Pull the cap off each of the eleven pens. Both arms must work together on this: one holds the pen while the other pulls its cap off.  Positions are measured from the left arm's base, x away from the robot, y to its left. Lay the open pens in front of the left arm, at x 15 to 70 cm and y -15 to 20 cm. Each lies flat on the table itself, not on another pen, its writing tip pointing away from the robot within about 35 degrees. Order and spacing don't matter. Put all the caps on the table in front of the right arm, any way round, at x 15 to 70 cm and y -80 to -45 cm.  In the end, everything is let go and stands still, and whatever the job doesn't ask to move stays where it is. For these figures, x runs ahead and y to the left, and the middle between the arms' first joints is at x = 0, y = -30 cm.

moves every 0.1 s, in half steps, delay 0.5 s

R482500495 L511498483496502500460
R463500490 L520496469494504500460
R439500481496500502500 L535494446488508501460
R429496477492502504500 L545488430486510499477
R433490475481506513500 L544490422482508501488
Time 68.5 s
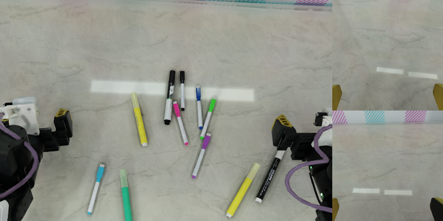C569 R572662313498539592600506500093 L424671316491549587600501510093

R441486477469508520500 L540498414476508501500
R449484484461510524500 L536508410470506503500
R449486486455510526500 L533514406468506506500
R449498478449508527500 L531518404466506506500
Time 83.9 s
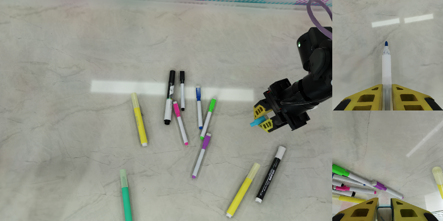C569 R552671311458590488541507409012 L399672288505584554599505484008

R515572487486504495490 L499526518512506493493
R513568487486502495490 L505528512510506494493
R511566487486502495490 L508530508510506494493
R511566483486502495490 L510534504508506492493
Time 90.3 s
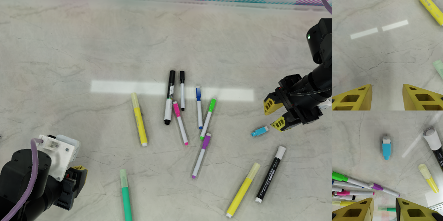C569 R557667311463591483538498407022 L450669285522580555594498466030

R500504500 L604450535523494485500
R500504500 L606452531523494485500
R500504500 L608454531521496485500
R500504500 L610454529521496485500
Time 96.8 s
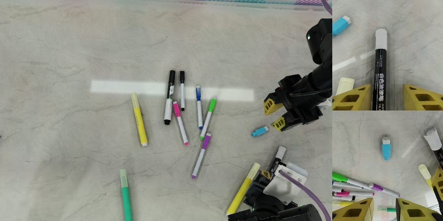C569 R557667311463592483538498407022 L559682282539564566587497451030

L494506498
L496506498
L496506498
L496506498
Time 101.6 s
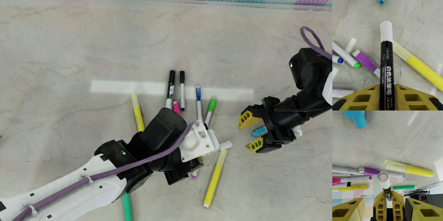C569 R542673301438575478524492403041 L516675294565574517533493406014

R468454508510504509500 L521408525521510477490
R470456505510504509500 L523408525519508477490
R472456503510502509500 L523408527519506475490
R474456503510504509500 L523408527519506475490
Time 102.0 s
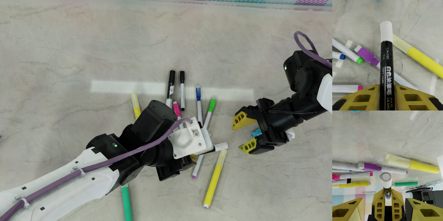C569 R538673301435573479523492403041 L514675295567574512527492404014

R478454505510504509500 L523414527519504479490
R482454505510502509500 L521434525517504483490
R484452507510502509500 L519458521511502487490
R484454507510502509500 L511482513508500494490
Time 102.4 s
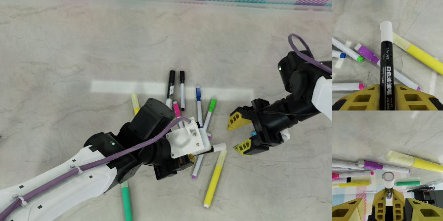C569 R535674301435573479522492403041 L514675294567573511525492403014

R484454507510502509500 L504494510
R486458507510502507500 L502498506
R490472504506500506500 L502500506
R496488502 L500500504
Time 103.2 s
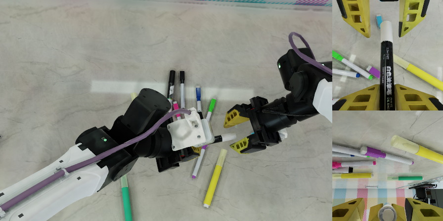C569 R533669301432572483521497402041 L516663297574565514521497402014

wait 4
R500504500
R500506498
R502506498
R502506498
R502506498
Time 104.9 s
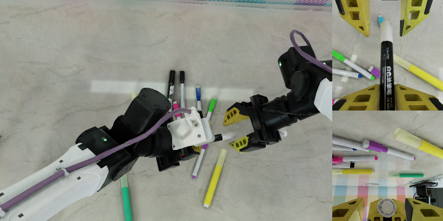C569 R532667302431571483521498402041 L516663298574565515522498402014

hold
R502500500502500498460
R502500500502500498460
R500500500502500498482
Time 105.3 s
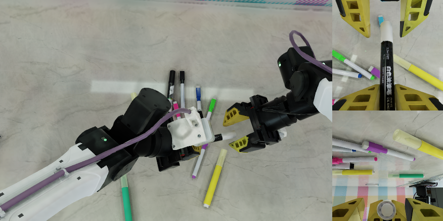C569 R532668301431571483521497402041 L516663298574565515522498402014

R500500500502500500488
R500500500502500500488
R500500500502500500488
R512498503502502496490 L494504494496502502490
R522498507502504494490 L486504493494500504490
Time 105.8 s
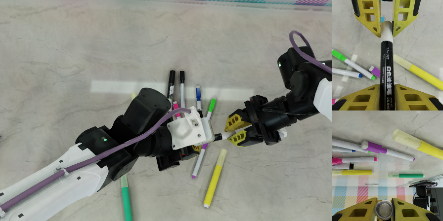C569 R532668301431571483521497402014 L516663298574565516523498403014

R535494512504504490490 L475508487488500509490
R543492514503506484490 L463512484483498513490
R555488515503508480490 L451518480479496519490
R565486517505508476490 L437526477475492525490
R571492517505508476490 L413528486477486523490
R579498518509506476490 L388532498479480523490
R589506522511504473490 L362540507479474523490
R581504514509500480490 L362540513485472517490
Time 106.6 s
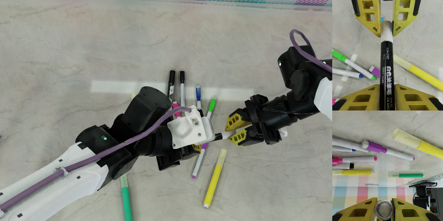C569 R533667302432571483521497402014 L516662298574565515522497403014

R554496507509492488490 L386532506493476512490
R542498502508490492490 L400526501494480508490
R542500502508490492490 L404520507496480506490
R546504502506492492490 L403516515498478504490
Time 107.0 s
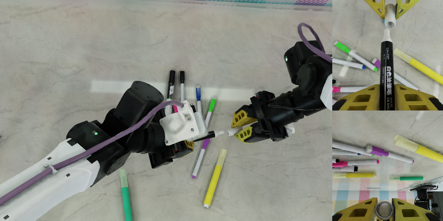C569 R539667304437576485519497402014 L509661300571569516528494404014

R546506504506492492490 L405516515500476504490
R544506504506490492490 L409516513502478502490
R544510504506490492490 L413514514504476502490
R544512504506490492490 L413510520504476502490
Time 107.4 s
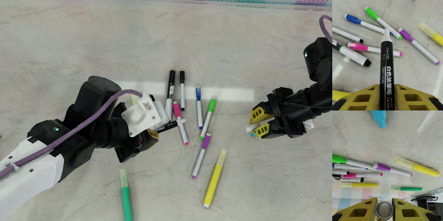C569 R547667306442581489520500402014 L491664305565572524542492409014

R544514502506490492490 L413508522506476502490
R544516504506490492490 L411508522506474502490
R544516504506490492490 L411510520506474502490
R544518504506490492490 L411512520504474502490
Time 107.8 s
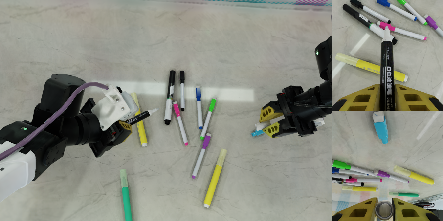C569 R553667307446583491523504403014 L476665309561573532554492416014

R544520506506490492490 L411510520504472502490
R544520506506490492490 L411510520504472502490
R542524508508490492490 L413512518504472500490
R543524510508492492490 L413512518504472500490
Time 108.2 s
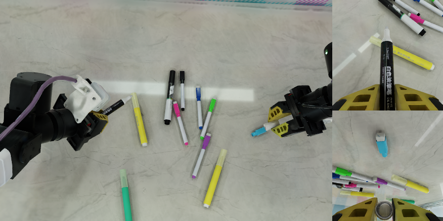C569 R558668308449586492527507404014 L462665314556572542565494425014

R541528510510492492490 L413512518504472500490
R539534512510492492490 L415514518502472500490
R537540510508492492490 L415520520502470500490
R532546506506492494490 L415522520500470500490
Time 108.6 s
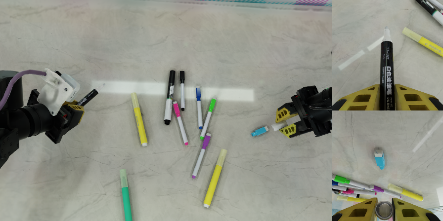C569 R563671308452587492530508405014 L448665320549571552576496435014

R528550503504492494490 L413526524500470498490
R526550499502494496490 L411530524498470498490
R524548499 L409528528498472498490
R520546499 L410520534502472498490
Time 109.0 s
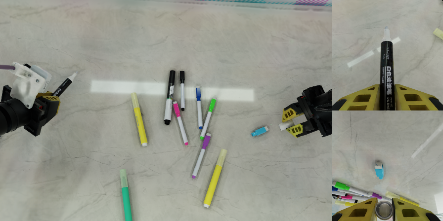C569 R567672310455589494534511406014 L433664324541568561584498446014

R518544499 L412520538504474500490
R514542497 L412526538504474500490
R514540497 L418542534502474500490
R514538497 L423550530502476498490
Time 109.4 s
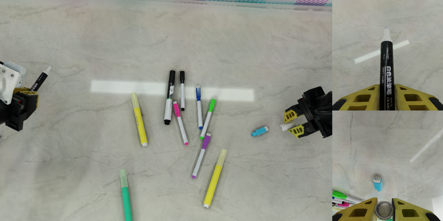C569 R570677311457590495536512408014 L420665327532567567591498459014

R514532497 L445544521502482498490
R514530495 L461544518502486500490
R512528493 L471542515504488500490
R512528493 L475546515502490500490
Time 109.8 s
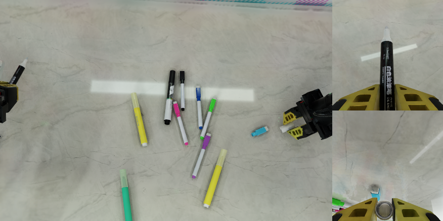C569 R571681311458590495537512408014 L406667332524566571595498470014

R512526493 L476544509502490500490
R512526493 L480542503500492500490
R512524493 L484538501500494500490
R512524491 L488540497
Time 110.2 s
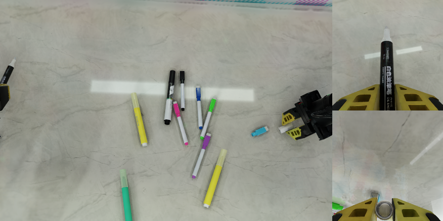C569 R571683311458590495537513408014 L399673335519566573597497477014

R512524491 L490544493496494500490
R512524491 L492544490496494498490
R512522493 L492546490496494498490
R508514498 L493550488494496498490
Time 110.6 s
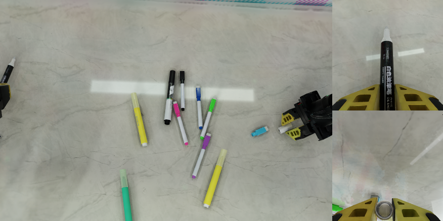C569 R571683312458590496537513408014 L397677337517564575598498479014

R504506500 L495546484494496498490
L495542484494496498490
L495536484494496498490
L495538482494496498490
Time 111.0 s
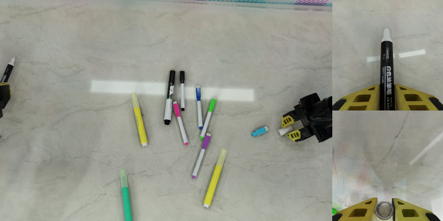C569 R572686311458590495537512408014 L396678338516563576598499479014

L495538480492496498490
L495538480492496498490
L497536480492496498490
L499524486494496498490
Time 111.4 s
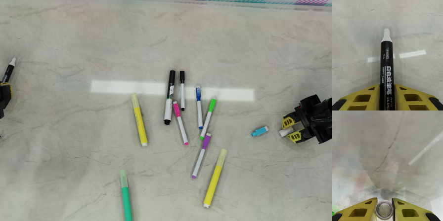C569 R572687310458591494537511408014 L396679338516563576598499479014

L500510494
hold
hold
hold
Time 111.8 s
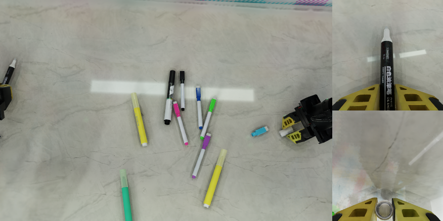C569 R572687310458591494537512408014 L396682337516564575598499480014

hold
R498502502502500500514 L502500500500500500514
R498502502502500500514 L502500500500500500509
R498500502502500500512 L502500500500500500507
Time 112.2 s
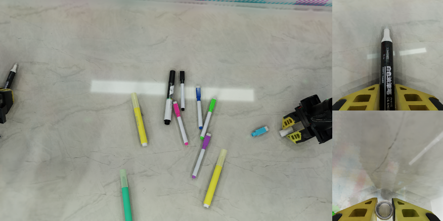C569 R572687310457590494537512408014 L395684336515565574598498482014

R498498496 L502500500
R498498496
R498498496
R498498496
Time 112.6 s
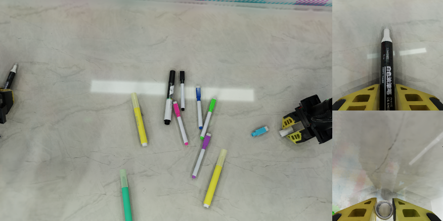C569 R572687311457590495537513408020 L395684336515565574598498482019

R498484496 L502486500
R498472496 L502470500
R494446494 L504444498
R488418493 L508416494
R471398487498492502500 L521396485
R455382488502486508500 L531390478500498500500
R433382485507480514500 L546412464496494500500
R417390478507476518500 L564442449490494498500
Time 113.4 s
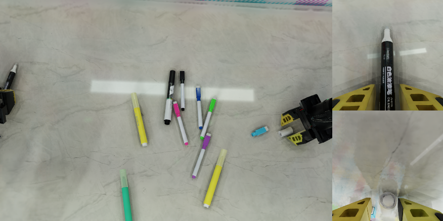C569 R572687311457590496537513408026 L395684336515566574598498482023

R405404473505474524500 L573472432486492497515
R401414473505472526500 L571486428486490497515
R399420473505472528500 L565490429488490499508
R399424473507472528500 L563488433490488498500
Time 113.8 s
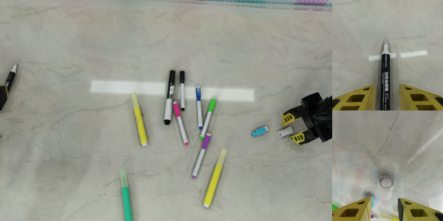C569 R571682310458590492540511409026 L397671334513564576599499484023

R399428473507474528500 L559488435490488500500
R398430471507474528500 L559490435492486500500
R402434471505478528500 L557492433492486500500
R408436468505480526500 L557494433490484500500
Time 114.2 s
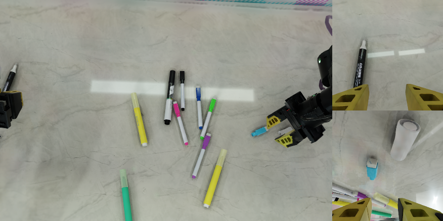C569 R559677306453587485551513415026 L408666326512566574599498485037

R425440472503486522500 L553494433490482500500
R441442477503490520500 L553494433490482500500
R459444484503494516500 L549498430490482502500
R471446489503498514500 L547500430490480502500
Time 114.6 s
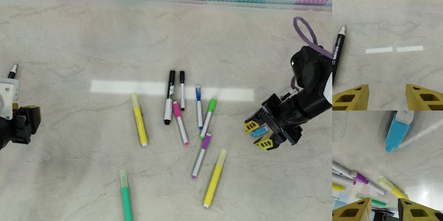C569 R545675303448583479562519424026 L420666317511568572599497488037

R478448491503498512500 L545502430490480502500
R480448491503498512500 L541502430490478502500
R480448491503500512500 L539502430490478504500
R480448491502500510500 L537500428490476504500
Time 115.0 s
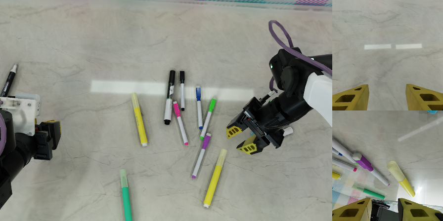C569 R535674300445580475567523429026 L432665308509570571600496491037

R482452491502500508500 L535498430490476506500
R488462493502500506500 L533494434492476506500
R494478496 L535486440494476504500
R500492502 L537480446496476504500
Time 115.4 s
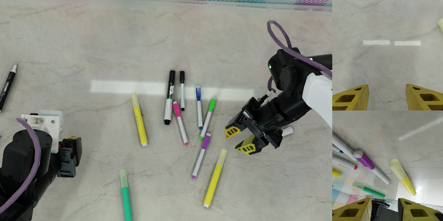C569 R534674300444579475567524430026 L443665299507573568600496495037

R500500504 L539486446496476506500
R500500506 L535490444496476508500
R502502506 L533496444496478508500
R502502504 L531500444496478508500
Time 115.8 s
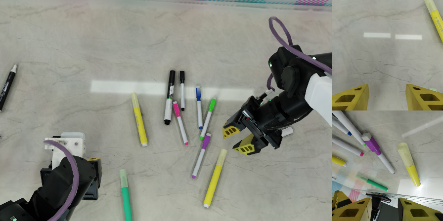C569 R532668299441577475566528430026 L454668287504576564600496499037

R502504504 L528506451498478508500
R502504504 L522508459500480510500
R502504504 L510506467500482510500
R502504502 L501506478502486510500
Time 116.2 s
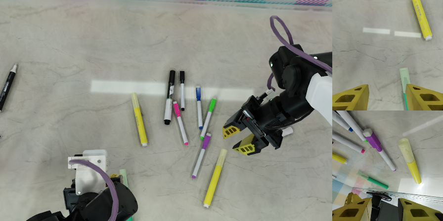C569 R532667299441577475566528430026 L465668278501578562600495504037

R502504502 L495504486502490510500
R502504502 L492504490502492510500
R500504500 L492502494504494510500
R500504500 L494500496504496510500
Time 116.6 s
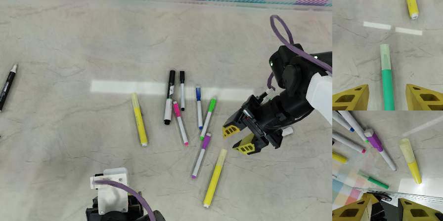C569 R532667299441577476566529430026 L474672270498580560599494511037

R500504500 L496496498504498510500
R502504502 L496496500504498510500
R502504502 L498496500504498508500
R500504500 L498498500506500508500
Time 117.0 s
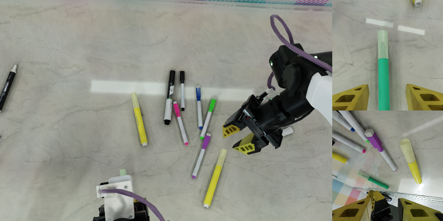C569 R532667299441577476566529430026 L475676267495581558599495515037

R500504500 L500492502506500506500
R500504500 L498488504506500508500
R502504500 L494488504506500508500
R502504500 L494488504506500508500
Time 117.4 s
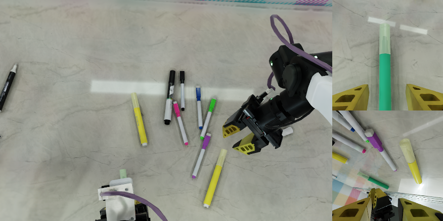C569 R532667299441577476566529430026 L475678266493582557598496517037

R500504500 L494486504506502508500
L494486504506502508500
L496486504504502508500
L496488504504502506500
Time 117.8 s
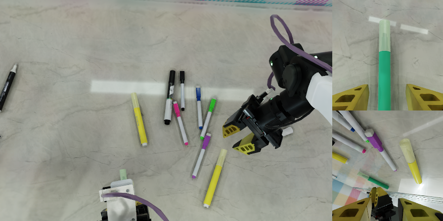C569 R532667299441577476566529430026 L475679265493582557598496518037

L494492500500500506500
L490498496498500506500
L490500496498500506500
L494500496
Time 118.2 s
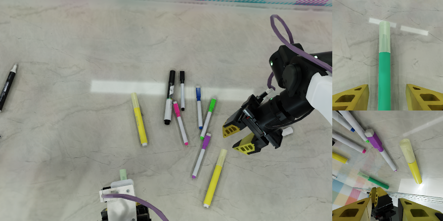C569 R532667299441577476566529430026 L476679266492581558598496518037

hold
hold
hold
hold
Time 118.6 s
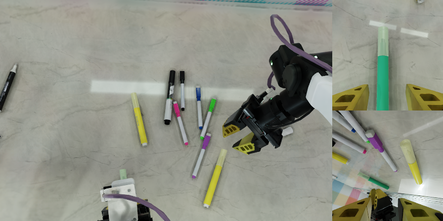C569 R532667299441577476566529430026 L476678266492580560598497518037

L500514500
L500524500
L500524500
L502526500
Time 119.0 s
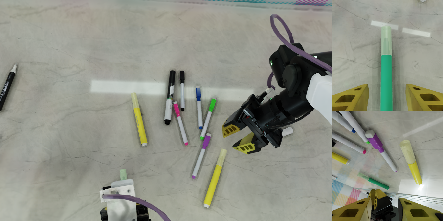C569 R532667299441577476566529430026 L475678266490580559598499517037

L502526500
L500530500
L496534498
L496528498
L498526500
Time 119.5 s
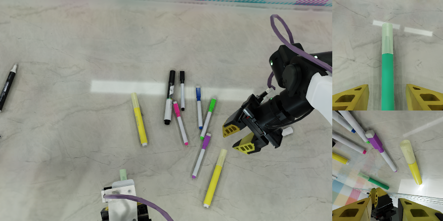C569 R532667299441577476566529430026 L475679266489580559598501517037

L500524500
L498522500
L496520498
L496516498
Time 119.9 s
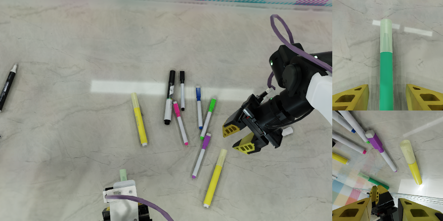C569 R532667299441577476566529430026 L475682266489580559598501517037

L496514498
L494514498
L494514498
L496512498
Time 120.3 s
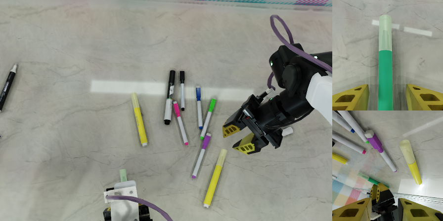C569 R532667299441577476566529430026 L475683266489580559598500517037

L500506500
L502504500
hold
L498504498
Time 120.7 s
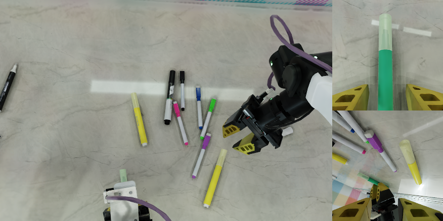C569 R532667299441577476566529430026 L475684266490580559598500517037

L496504498
L498504498
L498504498498502500463
L496504498498502500463
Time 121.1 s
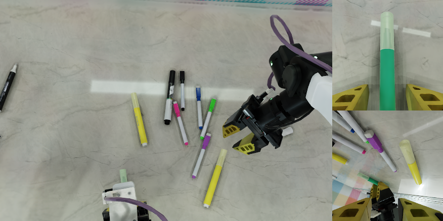C569 R532667299441577476566529430026 L475685266490579560598499517037

L500504496496502500485
L498504496496502500487
L498504496496502500487
L498504496496502500487
L498490496
L498478496
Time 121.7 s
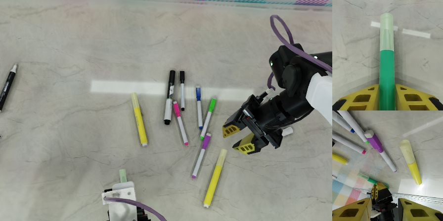C569 R532667299441577476566529430026 L475685266490579561598499517014

R490498500500498502515 L502452498
R480498501500494504515 L506426500
R458496500500488508508 L512410503498516504490
R438490501503482512500 L520404509500528508490
R422480502505478518500 L519418511501540516490
R416472502505474524500 L519428511501548522490
R418470496503472526500 L525434517503552522490
